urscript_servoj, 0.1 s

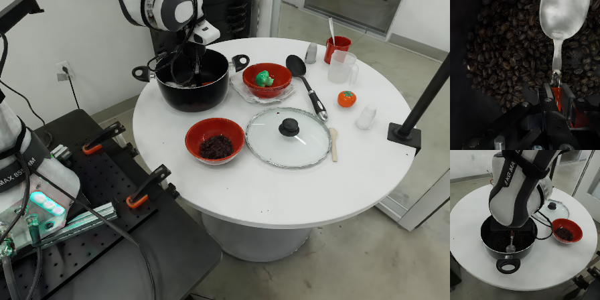R joints 26 43 -8 -118 7 159 52, 542 163 42, -1 -3 -100, 63 78 -3, 13. Camera 69 -459 573, 45 48 -75, 70 -71 -4
servoj([0.4466, 0.7517, -0.1320, -2.0537, 0.1280, 2.7720, 0.9121])
rq_move(217)

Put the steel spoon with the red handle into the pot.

servoj([0.4096, 0.7931, -0.0972, -2.0272, 0.1525, 2.8123, 0.8888])
rq_move(255)
